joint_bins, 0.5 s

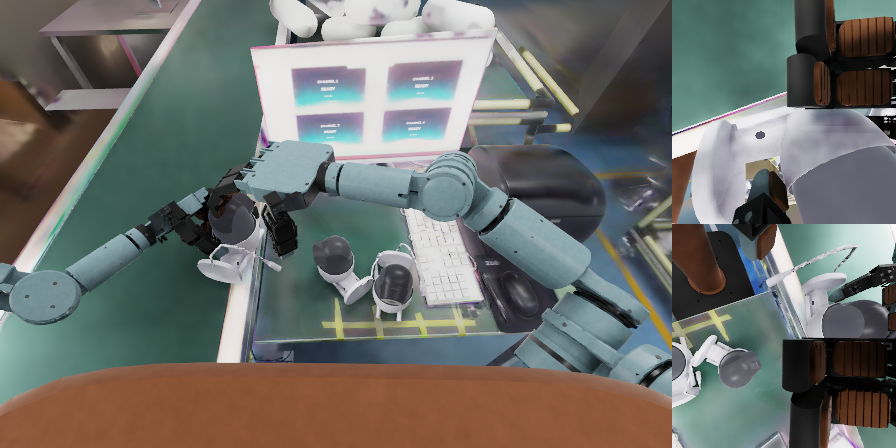R joints 152 -111 39 54 -119 30 -23, 373 121 283, -17 -1 -98, -71 -69 13, 123, tips -78 -50 122, -114 -187 106, -92 -203 99, -14 -81 60, 5 -91 52. L joints -147 -42 -147 -109 -111 -60 5, 422 213 191, -40 -64 -65, 91 -23 -34, 82, tips -68 65 112, -94 165 114, -68 172 112, -12 82 61, 8 91 52. Torso joints 108. Base. Camera 62 3 692, 62 2 -79, 1 -100 -1

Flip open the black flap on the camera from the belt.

130 128 129 127 129 129 128 216 128 128 128 128 128 128 128 128 128 128 128 128 128 128 128 128 128 128 128 128 128 128 63 128 128 128 128 128 128 128 128 128 128 128 128 128 128 128 128 128 128 128
